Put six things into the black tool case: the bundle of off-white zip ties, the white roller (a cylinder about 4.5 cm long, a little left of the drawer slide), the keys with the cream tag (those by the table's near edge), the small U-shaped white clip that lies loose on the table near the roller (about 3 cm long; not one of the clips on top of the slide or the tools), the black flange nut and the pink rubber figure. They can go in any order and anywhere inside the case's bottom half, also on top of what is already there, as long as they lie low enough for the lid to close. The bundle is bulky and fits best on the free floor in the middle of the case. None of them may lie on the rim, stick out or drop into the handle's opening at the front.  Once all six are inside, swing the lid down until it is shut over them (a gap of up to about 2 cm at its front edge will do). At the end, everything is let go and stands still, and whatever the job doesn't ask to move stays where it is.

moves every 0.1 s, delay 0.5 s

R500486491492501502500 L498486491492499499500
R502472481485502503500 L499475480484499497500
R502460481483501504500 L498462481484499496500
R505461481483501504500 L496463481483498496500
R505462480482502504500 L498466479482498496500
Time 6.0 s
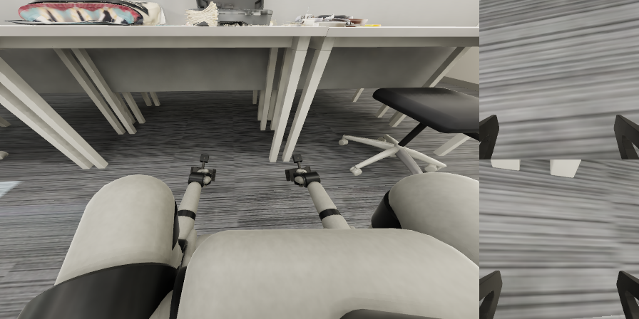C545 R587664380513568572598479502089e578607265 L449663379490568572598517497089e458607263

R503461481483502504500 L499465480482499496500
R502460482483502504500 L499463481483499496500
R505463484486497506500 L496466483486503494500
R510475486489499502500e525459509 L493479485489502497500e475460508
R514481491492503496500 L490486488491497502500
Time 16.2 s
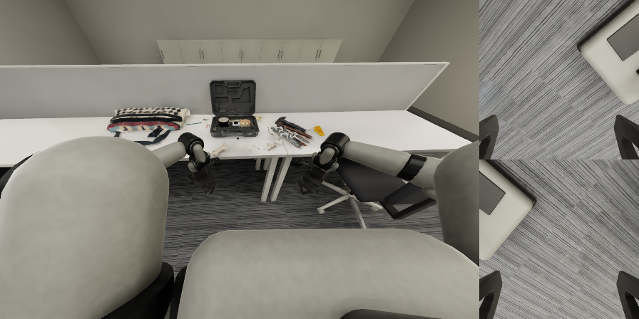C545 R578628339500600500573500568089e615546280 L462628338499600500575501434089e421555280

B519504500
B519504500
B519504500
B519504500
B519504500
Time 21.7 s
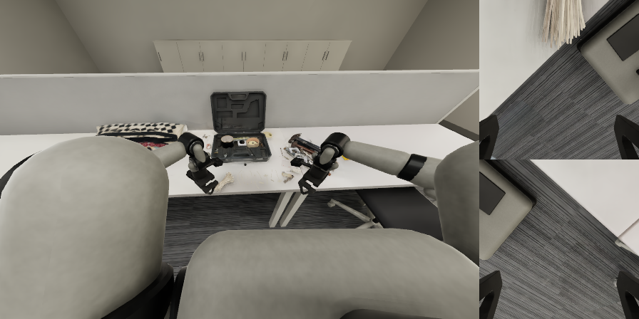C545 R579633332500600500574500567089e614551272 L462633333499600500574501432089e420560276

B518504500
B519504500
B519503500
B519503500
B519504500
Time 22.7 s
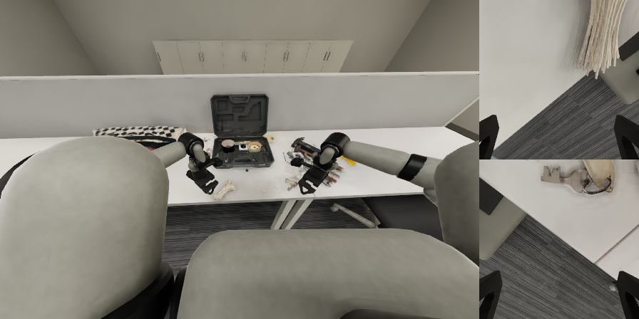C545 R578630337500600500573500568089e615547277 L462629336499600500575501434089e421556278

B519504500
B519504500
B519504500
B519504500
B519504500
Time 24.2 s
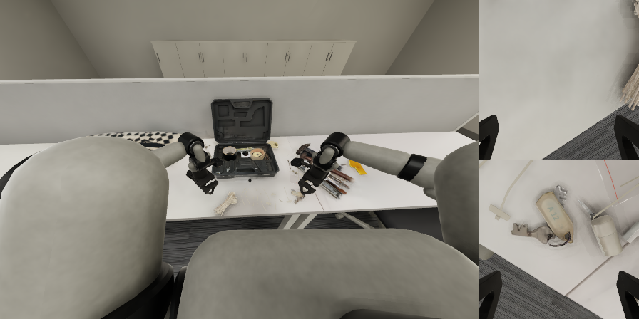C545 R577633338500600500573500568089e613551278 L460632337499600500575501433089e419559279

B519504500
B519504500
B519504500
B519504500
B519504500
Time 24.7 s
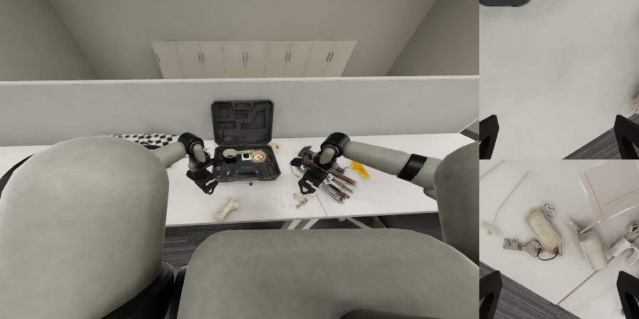C546 R577628338500600500573500569089e614546279 L460627336499600500575501434089e421554278

B519504500
B519504500
B519504500
B519504500
B519504500
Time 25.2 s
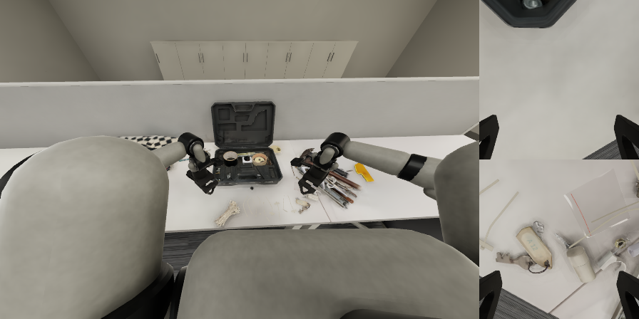C545 R579628339500600500573500569089e616546280 L462627337499600500575501434089e422554279

B519504500
B519504500
B519504500
B514503500
B509502500
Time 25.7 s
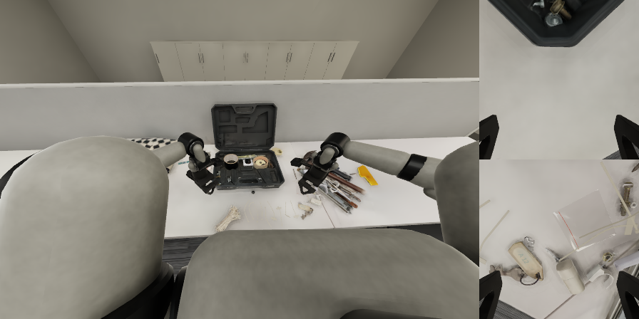C545 R578628342500600500573500568089e614545282 L461627340499600500575501434089e420554283

hold
hold
hold
hold
R499505494500493500469 L508501488501501498466
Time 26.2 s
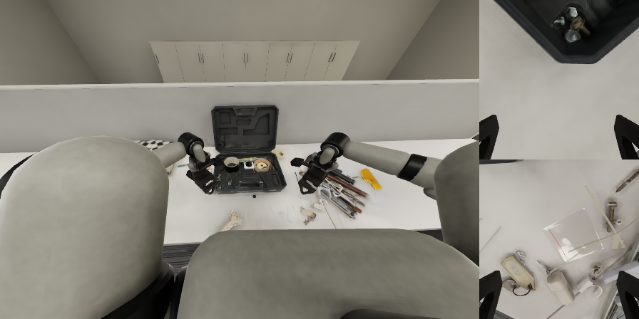C545 R577631338500600500573500568089e614548278 L461630336499600500575501434089e420557278

R498510487500487500469 L516502475501503497466
R499507488500490500481 L514503476500503497479e494493492
R501504492501491499500 L511504478501504494500e489479490
R500505493501488499500 L511500478503506491500
R498507487499489500500 L512498478503507491500
R499507488500490500500 L514502472501508490500
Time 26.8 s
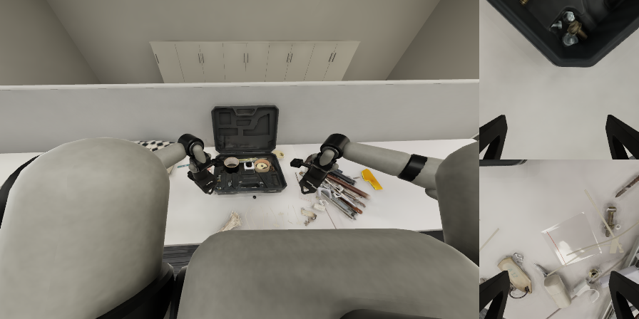C545 R577632336499600500569500572067e614547278 L463630334501600501574500433066e419557277

R500506490501488500500 L516504469502508489500e490476482
R499507489500489500500 L514503472501507491500e492477486
R499507489500490500500 L512502474501507492500
R499505491501489500500 L512498482504507491500
R499506489500490500500 L513501475502506491500
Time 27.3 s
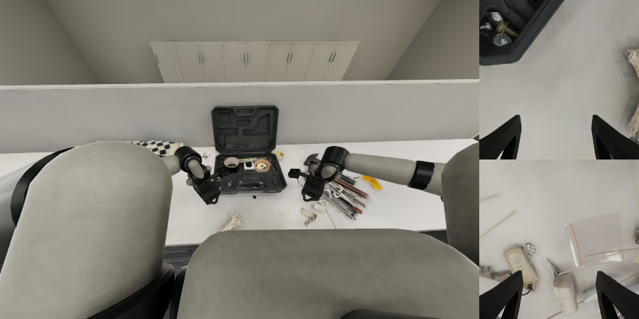C545 R577637330500600500554500584056e615543275 L472632322515599504567493426054e415551270

R500504493500493500500 L508503480500504494500
R499502495500495500500 L507501486500503497500e501487498
R499502495500495500500 L507500488500503497500e502487501
R499503494500495500500 L503499495502502499500
R499502495500496500500 L502498501504501499500
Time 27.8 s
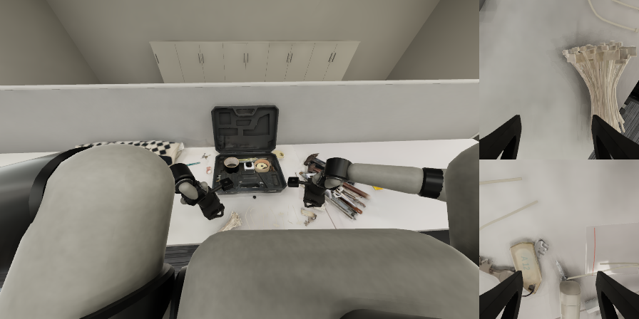C545 R576641325500600500537500593056e616541273 L480633310533594505555485418054e411543263

R499501496500497500500 L504500493
R498501496500497500500 L504500493500501499500
R499502496500497500500 L505499494501502499500e503490503
R499502495499496501500 L505499493501502498500e504489503
R500501497 L500498502
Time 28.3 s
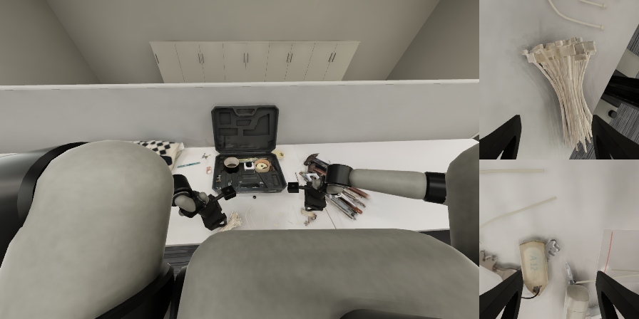C545 R576643322500600501529499596056e616540272 L484634303539592503550482415054e411539261

R501500498 L499497508
L499500502
L499500502
L499500502
L499500502
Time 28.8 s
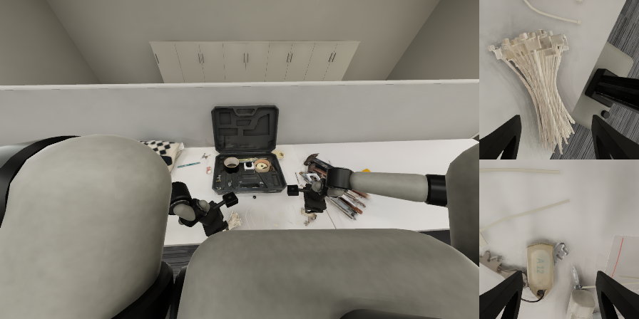C545 R575644321500600500524500597056e617540271 L486635298542591502548480415054e412537260

L499500502
L499500502
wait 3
R499502499 L500503501
R497505497500502500500 L501507501
R496507497 L502509502500499500500
R496508497500502500500 L504509501
R495509497500502500500 L504508502499498499500e504504508
R497509498500503500500 L504508501e504502509
R499508499 L504507501
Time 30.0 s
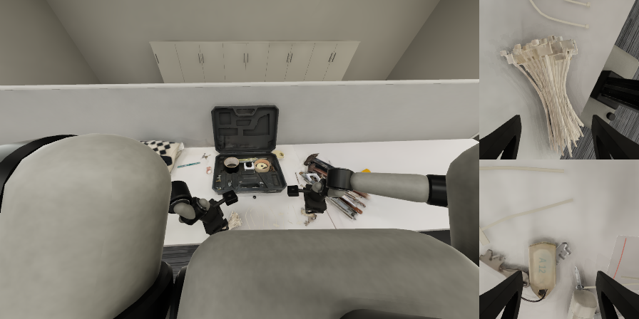C545 R576644320500600500524500597056e617540271 L486635299541591503548482414054e412537261

R500507501 L505506504501499500500
R500507501 L505508501
R498506502 L505508499
R498503502 L504505499
R498503502 L504503500
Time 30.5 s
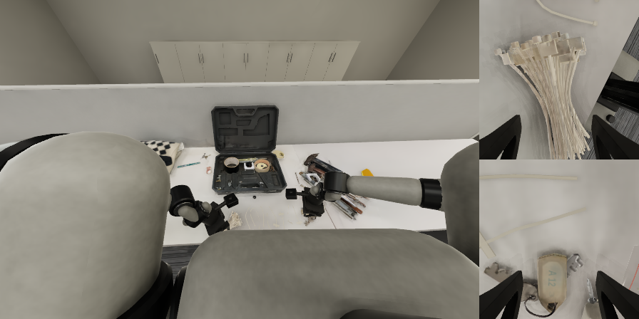C545 R574648318499600499526501597056e616542272 L487641300541591504549481415054e413541264

R499504502 L503505500
R499503502 L502504500
R499502502 L502504500e503500505
R499502503 L503504501e503500505
R499502503 L502502500
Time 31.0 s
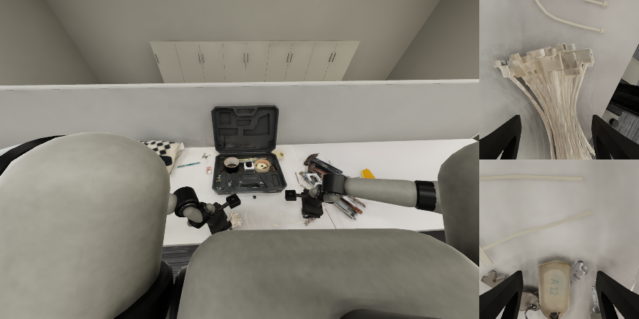C545 R574650318500600499527501596056e616544272 L488644301541591505550482415054e414544266

R499502503 L503498500
R499502503 L501498500
R499502503
R499502503
R499502503
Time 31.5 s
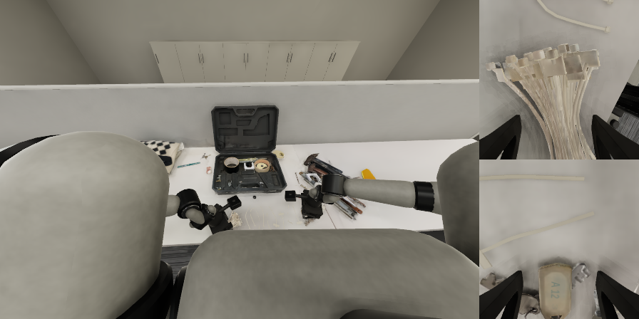C545 R574651318500600498527502596056e616545272 L489647301541591505550482415054e415546267

R499502503
R499502503
R499502503 L500499499
R499502503 L501500499
R499502503502501500460 L500500500500500500460
R499502503501501500460 L500500500500500500460
R499502500500500500460 L500500499499500500460
R499502499500500500464 L500500499499500500479
R500501500500500500464 L500500499500500500479
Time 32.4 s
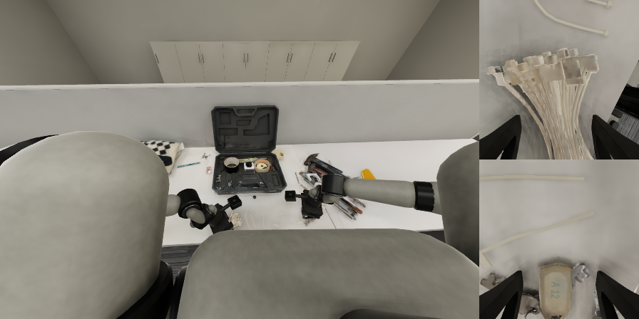C545 R574651318500600498527502596056e616545272 L490647301541591505550482415054e415546267

R500501500500500500464 L499500500500500500479
R500486500 L496486500
R500471500 L493473500
R496455508501504500490 L491460504502505500490
R494448516501509499490 L488457507503509501490
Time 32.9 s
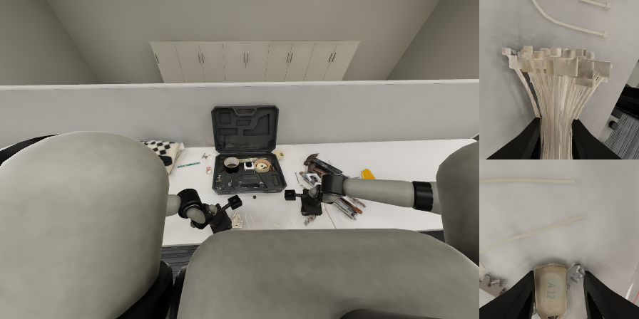C545 R574651319500600500527500596037e616545272 L490647301541591505550481415022e415545267

R487464526501509499490 L487467516504511502490
R482482532501507500490 L489477522505511502490
R477493532500506501490 L491483523505511502490
R476496530499507501490 L491489527504511502490e505487507
R477497532500507501490 L491495531505511502490e506491511
R476497532500507501490 L494497532505512502490
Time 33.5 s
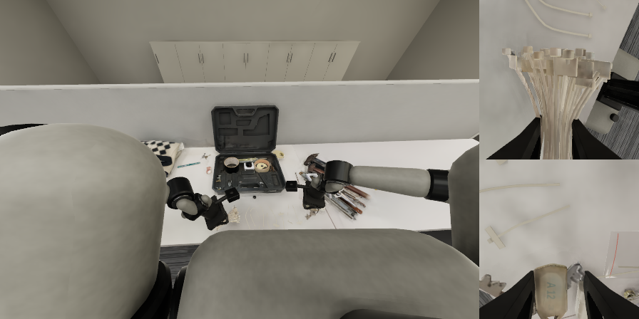C545 R572636322500600500534500594037e616540273 L487633303542591503544483412022e414534264

R476498530499506501490 L497496528504512501490
R475498531499506501490 L496497530504511501490
R476495533500507501490 L495497531505511501490
R484494522501504501490 L498498519503507501490
R484495521501504501490e482496517 L498498518503507501490
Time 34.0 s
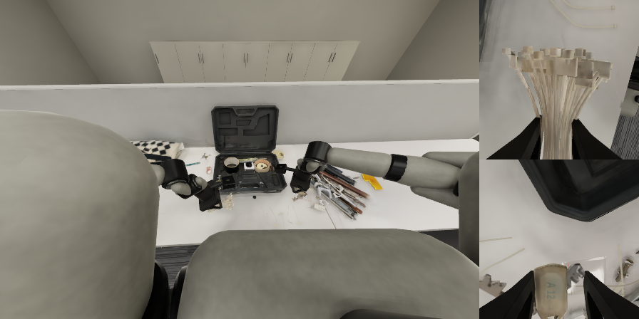C545 R563633338501600501545498589037e609547284 L481627315539592502527491404022e415528265

R484496526500506500490e475495521 L497499522503510501490
R479494537502506499490 L493498532505511502490
R475500533502504500490 L495498531504511501490
R478505528501503501490 L497498527504511501490
R483509521500503501490 L497499523503509501490
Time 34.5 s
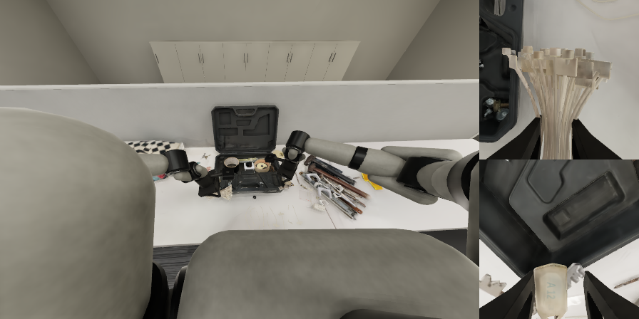C545 R554634351499600499555501584037e597554295 L479627326537593500511496401022e417529270

R486506518 L498499517502507501490
R490506512e483496508 L498498516502506501490
R493507506e489495505 L498499512502506501490
R498507503 L498499510502505500490
R499506502 L499499508501504500490
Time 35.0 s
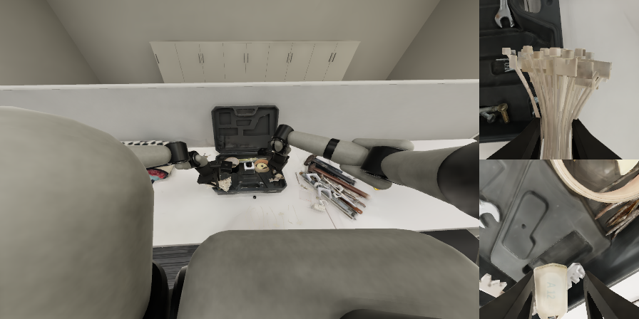C545 R546637364500600500562500579037e584555303 L476627340535594500493503400022e419531275

R498505502 L499500507500503501490
R499506502 L499500507501503501490
R499507501 L500499507501503500490
R498508500 L499499507501503500490
R498505500 L499500504
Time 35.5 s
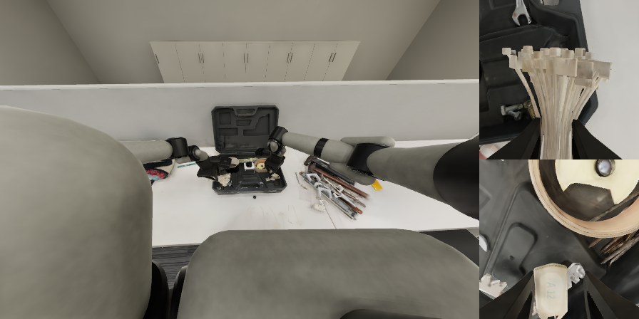C545 R543641368499600500563501578037e578555306 L475627346534594500484506401022e420533278

hold
Re498495502
Re498495502
R500498501
R500496503
